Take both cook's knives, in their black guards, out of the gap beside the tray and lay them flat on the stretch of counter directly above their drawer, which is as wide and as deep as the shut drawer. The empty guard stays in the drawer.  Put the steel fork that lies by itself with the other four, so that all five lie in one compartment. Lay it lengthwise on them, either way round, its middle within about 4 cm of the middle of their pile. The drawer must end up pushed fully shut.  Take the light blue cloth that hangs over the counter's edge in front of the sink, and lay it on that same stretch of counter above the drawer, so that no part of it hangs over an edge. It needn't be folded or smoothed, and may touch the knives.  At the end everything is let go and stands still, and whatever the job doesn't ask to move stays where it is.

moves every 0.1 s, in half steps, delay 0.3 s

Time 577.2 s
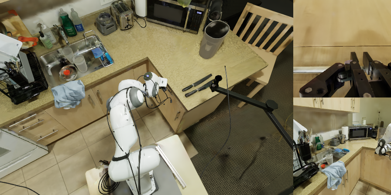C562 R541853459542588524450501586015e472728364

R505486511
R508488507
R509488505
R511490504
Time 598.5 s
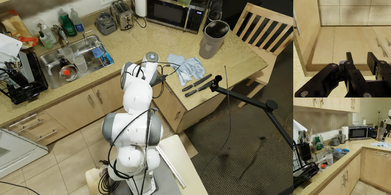C562 R497772426487597522414500449030e489662305

hold
hold
hold
hold
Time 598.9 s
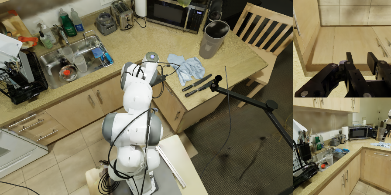C562 R497772426487597522414500449030e489662305

hold
hold
hold
hold
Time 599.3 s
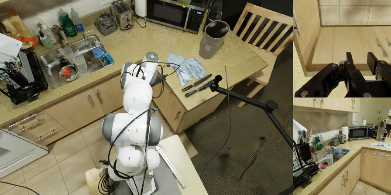C562 R497772426487597522414500449030e489662305

done
